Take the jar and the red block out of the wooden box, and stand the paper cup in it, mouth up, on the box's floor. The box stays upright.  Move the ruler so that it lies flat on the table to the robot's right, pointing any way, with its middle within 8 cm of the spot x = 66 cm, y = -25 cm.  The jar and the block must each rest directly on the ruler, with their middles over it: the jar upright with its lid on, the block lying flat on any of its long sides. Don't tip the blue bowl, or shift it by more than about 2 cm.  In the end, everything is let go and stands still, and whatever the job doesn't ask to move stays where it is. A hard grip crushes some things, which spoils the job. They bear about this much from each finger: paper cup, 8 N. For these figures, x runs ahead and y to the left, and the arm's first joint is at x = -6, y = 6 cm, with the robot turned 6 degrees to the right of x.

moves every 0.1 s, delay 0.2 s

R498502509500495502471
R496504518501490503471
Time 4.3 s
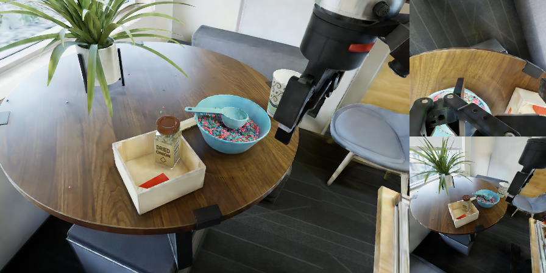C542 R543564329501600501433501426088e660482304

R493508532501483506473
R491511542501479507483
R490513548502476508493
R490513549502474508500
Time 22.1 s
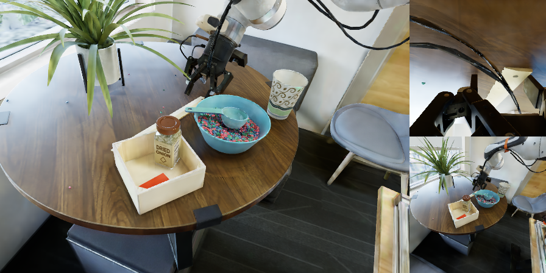C542 R505606406464576445584501446059e609521360

R504500501498498501500
R505500503
R505500501
R504500500
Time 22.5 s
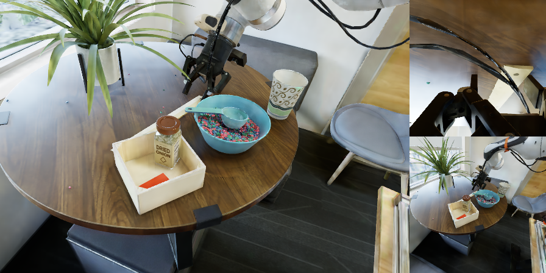C542 R504606406463577448583502444059e609520359

R504500500
R504500500
R503500500
hold
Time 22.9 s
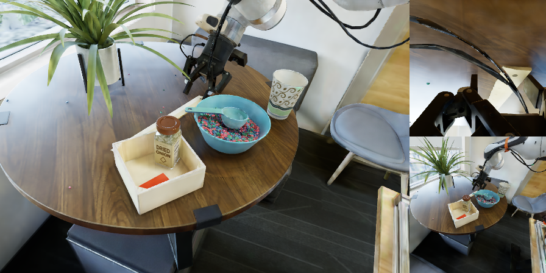C542 R505606407463577447583502444059e609520359

hold
hold
hold
hold
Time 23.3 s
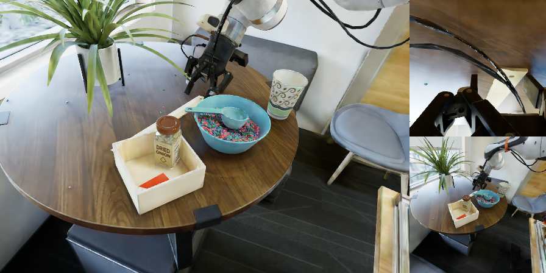C542 R506606406463576446583501445059e610520360

R499500498505501496500
R499500497510503492500
R499501495516504487500
R500502493521506484500
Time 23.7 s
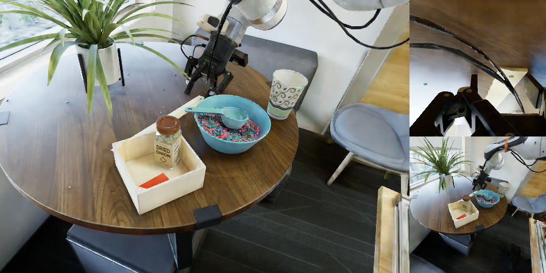C542 R506606406464576446584501445059e609520359

R502503491523507483500
R506504490523508483500
R509504493517507488500
R511503496511505492500
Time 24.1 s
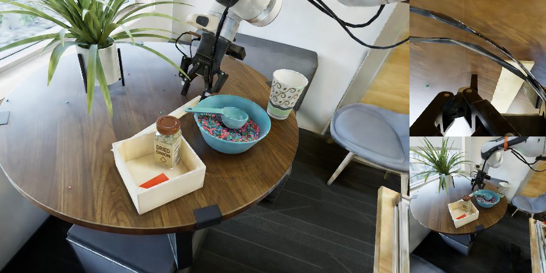C542 R503606405473588460582500443059e607517354

R513503500506504496460
R514502503504504497460
R514503503504504497460
R512504502504504497460
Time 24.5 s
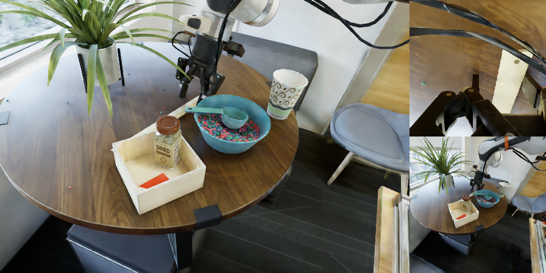C542 R502606403477592469581500441050e606514349

R511505501503503497464
R510506501503503497471
R510506501503503497471
R509506500503502497471
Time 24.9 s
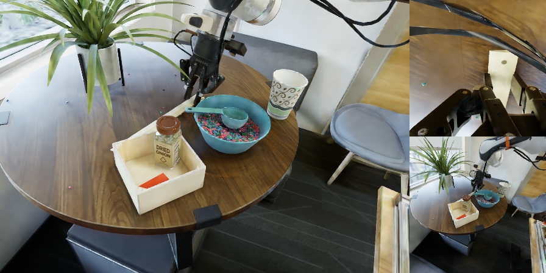C542 R503606404477592469580500440029e607513349

R509506500503502497490
R509506500503502497490
R509506500503502497490
R509506500503502497490
R509500502503502497490
R509493503503502497490
R509487504503502497490
R508481505503502497490
R507481503503502498490
R506483501
R505486499
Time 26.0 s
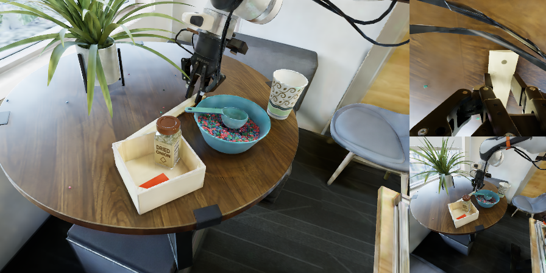C542 R504605405478593471580500440029e607512348

R505489498
R506490498
R505491497
R504493497
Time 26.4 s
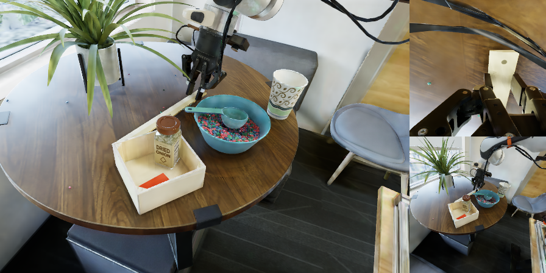C542 R504603406478593472579501439029e607511348

R503497497
R503500498
R502502499
R501502500
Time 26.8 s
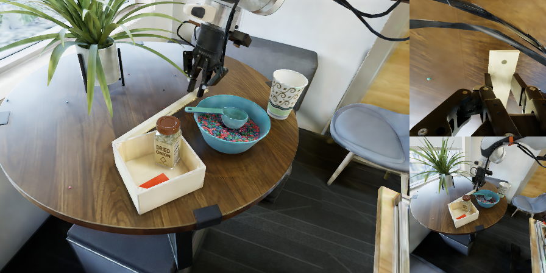C542 R505600405479594473579500438029e608510347

hold
hold
R498500501
R498500501
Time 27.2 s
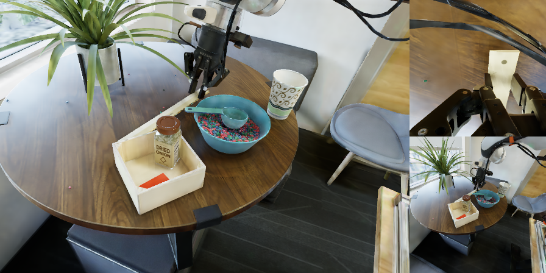C542 R506601405479594473579500438029e608510347

R498500501
R498500501
R498500501
R498500501
R498500501
R498500501
R498500501
R498500501
R498500501
R498500501
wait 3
R503497508499504500490
R507493516499510500490
R516490528499517500490
R524487536499522500490
R523489530498520500490
R527490527498520501490
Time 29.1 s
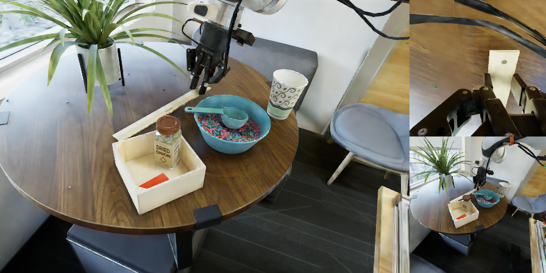C542 R507599410477594476573501432029e609509347

R529493525497521501490
R528495522497520501490
R533496523497521501490
R535497525497521502490
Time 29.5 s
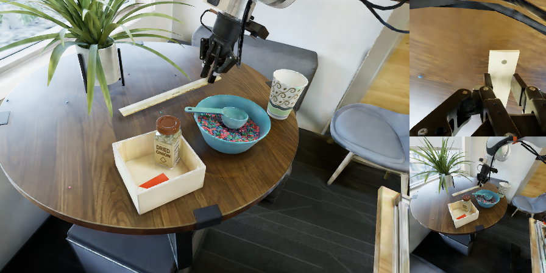C542 R514597421474595482560501420029e612507348

R536497524497521502490
R538499525497522502490
R538501526497523502490
R533502522497521502490
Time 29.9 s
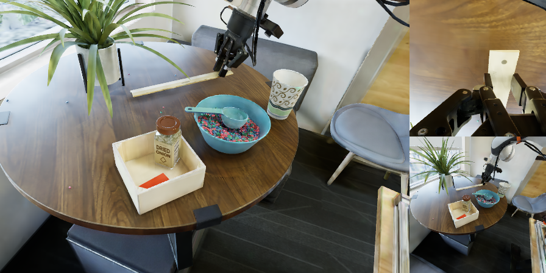C542 R523596431470595487544502410029e616505349

R533506522497522502490
R532509523497523502490
R528509519497521502490
R525510517497520502490
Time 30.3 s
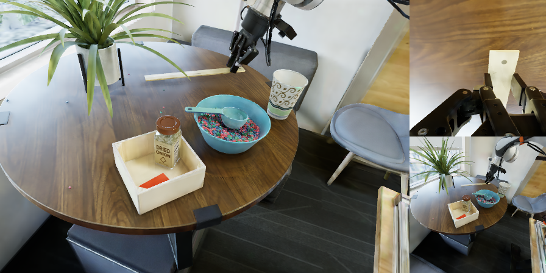C542 R533597440468594493526502403029e619503349

R521510514497518502490
R518509512498516502490
R515509510498514502490
R513508508498512502490
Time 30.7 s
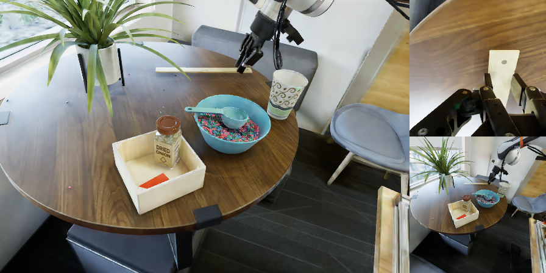C542 R540600447467594498509501400029e620503350

R509506505498509502490
R507506503498508502490
R506507503498507502490
R505509503498507501490
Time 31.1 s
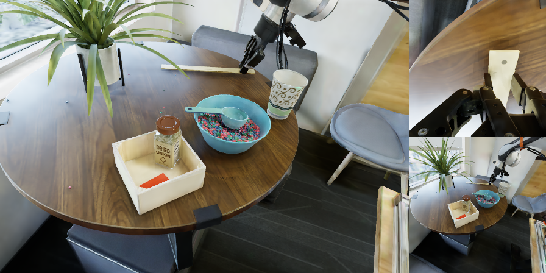C542 R543602450467594502500502400029e621503350

R506510503498506501490
R505512504498506501490
R505511504498505501490
R504510503498505501490
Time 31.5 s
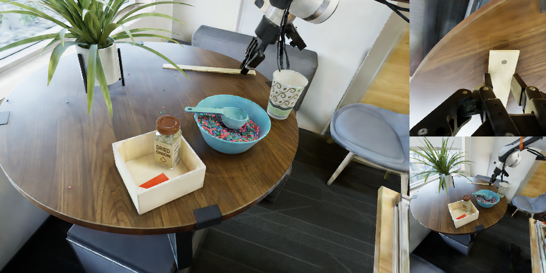C542 R544603451467594503497502400029e621503350

R503509503498504501490
R503508502498504501490
R503508502498504501490
R503507502498504501490
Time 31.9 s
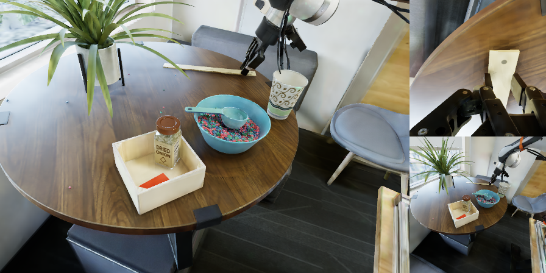C542 R544604451466594503495501400029e621503351

R502506502499503501490
R501504502
R500502501
hold
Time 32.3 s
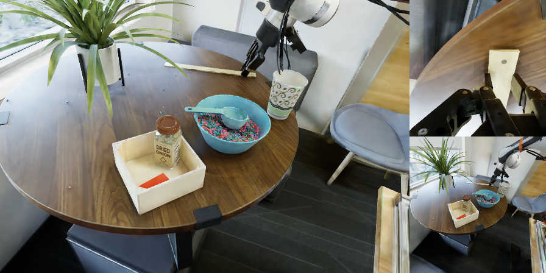C542 R545605451466594503493500400029e621503351

hold
hold
hold
R500498500500499500517
R500496500500499500517
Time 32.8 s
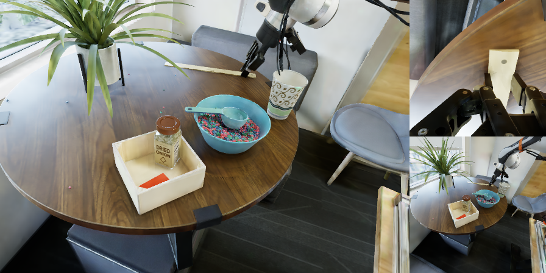C542 R545606452466594503492500400029e621503351

R498486497500500499517
R497476495500500499510
R489463478499501498500
R481453460499501497500
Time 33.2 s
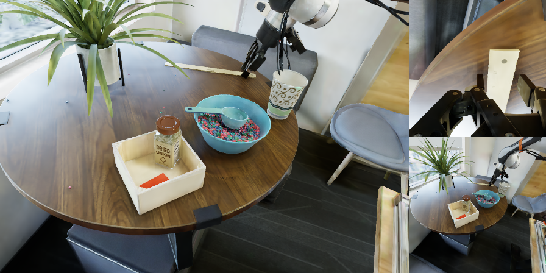C542 R545605452465594503491500400046e621503351

R478454448499501496500
R481459444498500496500
R487467444498500496500
R498478458498500496500
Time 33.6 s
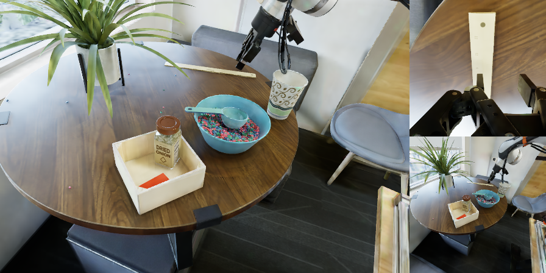C542 R537595445466594505489501401046e622499346

R500480460498500496522
R499480460498500496522
R495478455499500496519
R496481460499500496510
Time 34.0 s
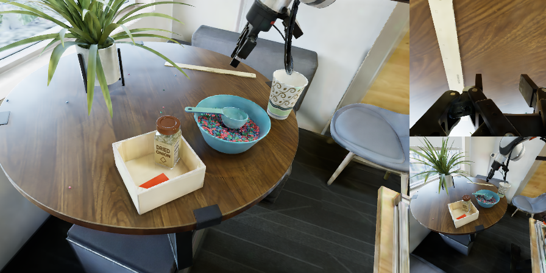C542 R532588434466594504488500401054e624495340

R494480458499500496500
R494480457499500496500
R492479453498500496500
R495482460498500496500
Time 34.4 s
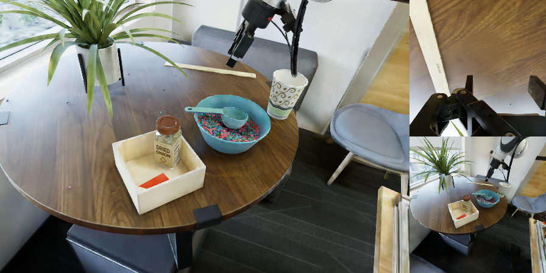C542 R527583424468595505487500401068e626492335

R495482459499500496500
R495483458499501496500
R492482454499501496500
R496485461499500496500
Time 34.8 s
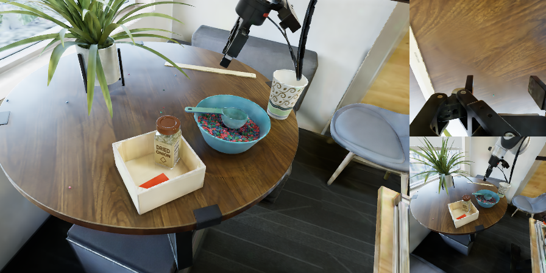C542 R522579414469595504486500401068e628491332

R495484460499500496500
R495485460500500496500
R493484456500501495500
R496487462500501496500
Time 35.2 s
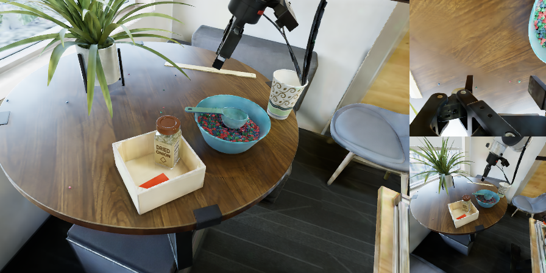C542 R516575403469595504485499401068e629489329

R495487461500501496500
R495488460500501495500
R493487457500501495500
R496489464500500495500
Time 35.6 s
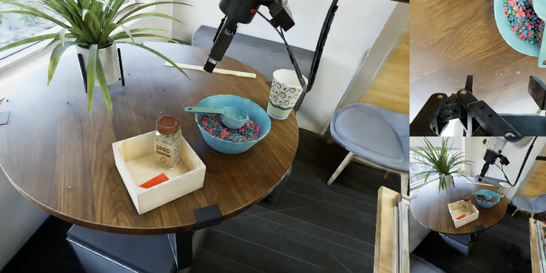C542 R511572392470595504484499401068e630488326

R494488464500500496500
R493489464500501495500
R490488460500501495500
R492489467501501495500
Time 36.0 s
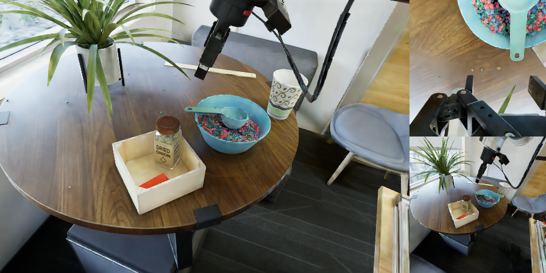C542 R506570381472596503483498401068e630488324

R490490466501501496500
R489491466501501496500
R487492463501501495500
R490493470502501495500
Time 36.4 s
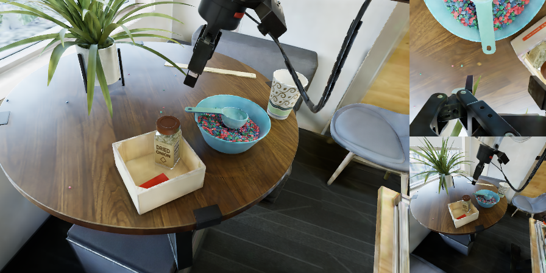C542 R501569370473596503482498402068e629488322

R488496471502501495500
R488500474502501495500
R488502476501501495500
R489502478502501495500
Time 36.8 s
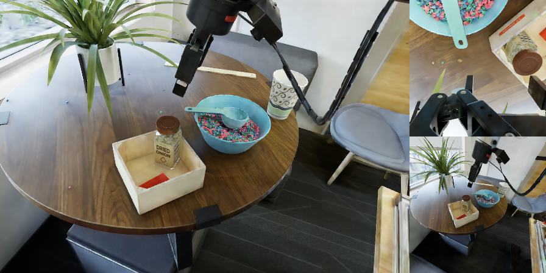C542 R497567359474596503481497402068e628488320

R490502483502501495500
R493500488502501496500
R496502493502501496500
R498503496502501496500
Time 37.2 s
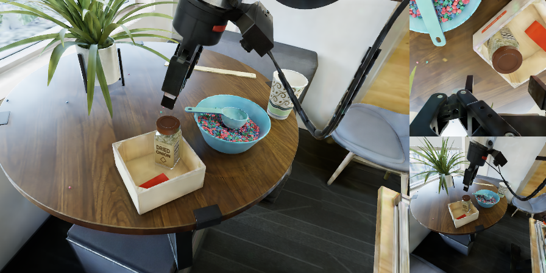C542 R494569351475597502481497402068e625489319

R499504497502501496500
R498505497502501496500
R498505496502501496500
R498505496502501496500
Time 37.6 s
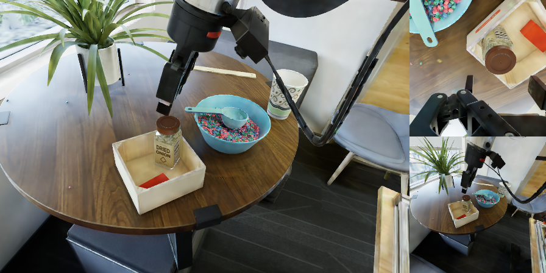C542 R492570349476597502480497402068e624490319

R498503497502501496500
R499501499503500497500
R500499501503500497500
R500498502503500497500
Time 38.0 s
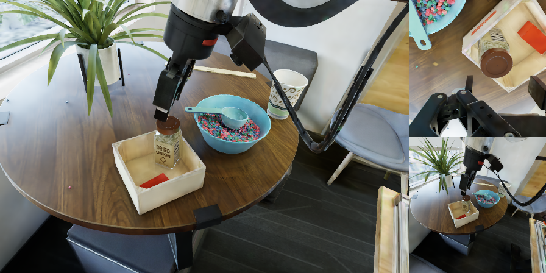C542 R492573347477597502479497402068e623490319

R500497502502500497500
R500497502502500497500
R501498501502500497500
hold
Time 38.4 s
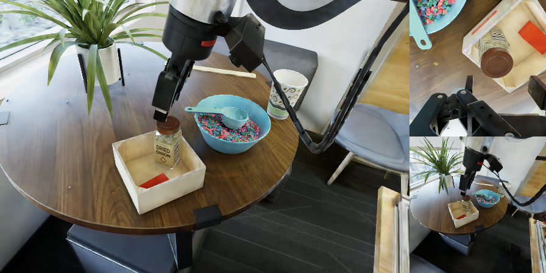C542 R492573348478597503479498402068e622490319

hold
hold
hold
hold
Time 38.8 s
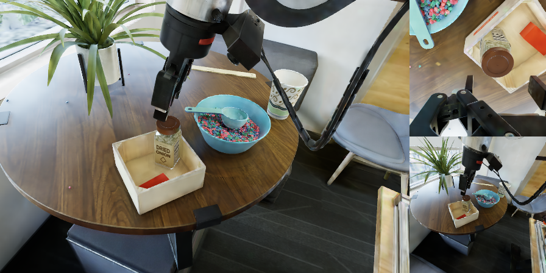C542 R492572348480598504479500402068e621491319

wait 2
R501508500
R501517500
R501527500
R501535500
R500530501
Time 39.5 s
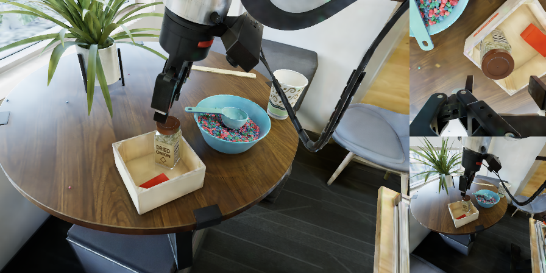C542 R492574348481598504479500402068e620491319

R500524501
R500513501500500503500
R500505501500500504500
R500501501500500504460
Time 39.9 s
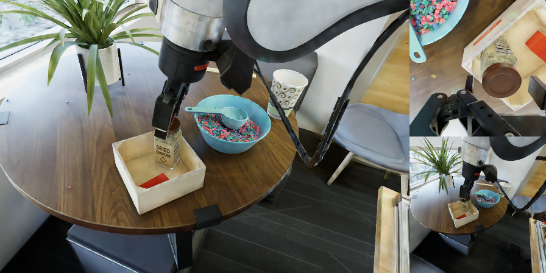C542 R492583347482598504479500402068e618493319

R501500501500500503460
R501501501500500503460
R502501501500500503460
R502501500500500502460
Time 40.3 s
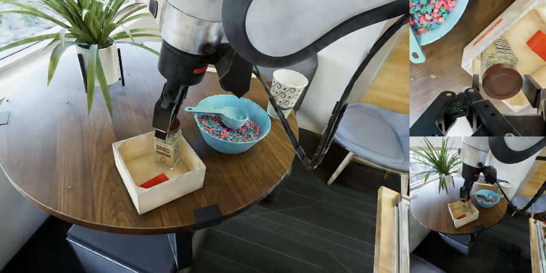C542 R492583348482598504479500402050e618493319

R503501500500500502460
R503501500500500502460
R503501500500500501460
R502501500
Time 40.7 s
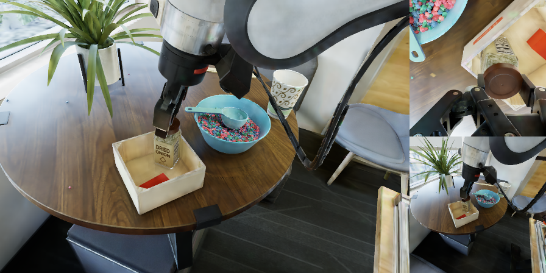C542 R491583348480598505479500402045e618492319

R502501500
hold
hold
R499495498
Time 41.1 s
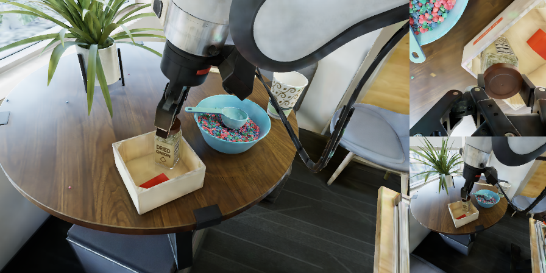C542 R492583348479598505479500402045e619492319

R497489495
R496471494500501499490
R495454493500502499490
R501432500500506499490
R507417508500509500490
R521420524500512500490
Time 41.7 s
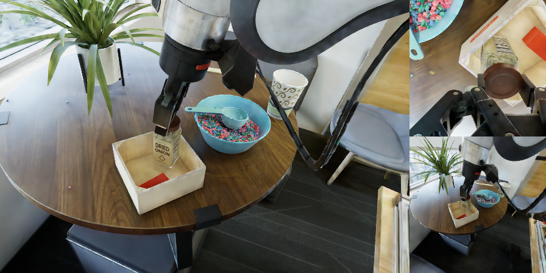C542 R491579346479598504478500403045e621491319

R532430538500513499490
R538453544501512499490
R537473544501510498490
R536487540501509498490
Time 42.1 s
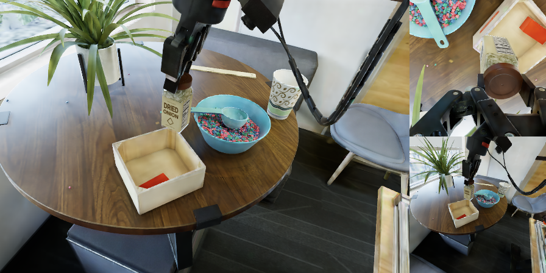C542 R497559353479598506467499405045e627488319

R528494527500506498490
R528497525500505499490
R528498526500505500490
R531499531501505500490
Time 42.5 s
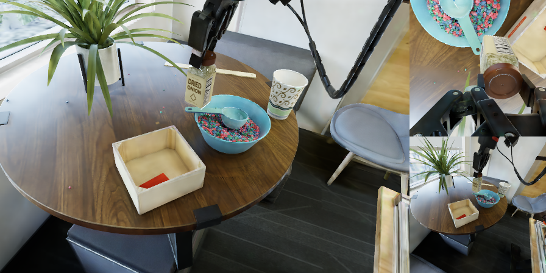C542 R506556365481598508459499409045e632486320

R525497527501504501490
R523498530501503501490
R521498532501503502490
R522500537501503502490
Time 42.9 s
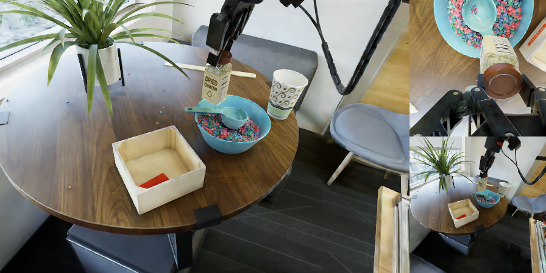C542 R514559374483598508453499412045e636485321

R517498531501502502490
R516498533501503502490
R513498534501503502490
R513499539501503502490
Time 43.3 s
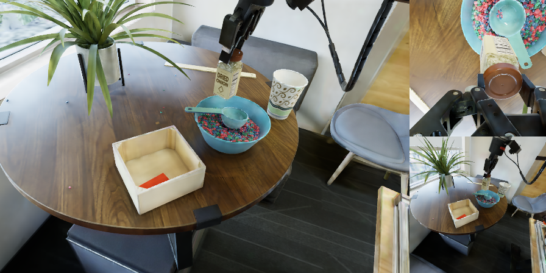C542 R521562384484598510449500414045e638485322

R509498533501502502490
R506499537501503502490
R503501539500503502490
R501503545500503502490
